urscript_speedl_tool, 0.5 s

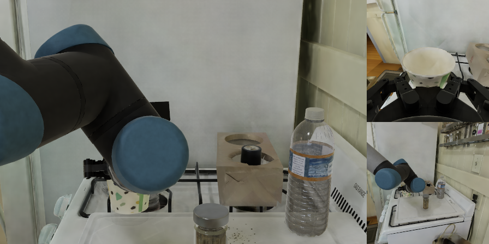R -88 269 682, -20 40 89, 98 1 21, 75. Camera 429, 0 27 96, 100 0 0

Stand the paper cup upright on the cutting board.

speedl(in_tool([-0.007, -0.004, -0.012, -0.02, 0.00, 0.01]), a=5)
rq_move(31)
